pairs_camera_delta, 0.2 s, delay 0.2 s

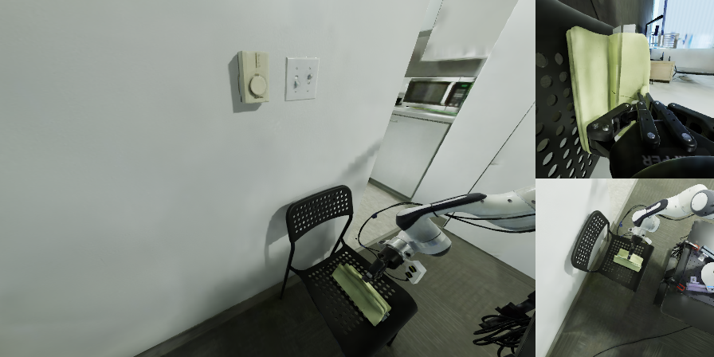R 389 402 681, -83 53 -19, -32 -72 -61, 9. Camera 492, -1 -86 -51

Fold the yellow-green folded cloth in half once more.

position x=+3 y=+3 z=+6 rotation rx=+0.3 ry=+0.2 rz=+0.0 grip=-8
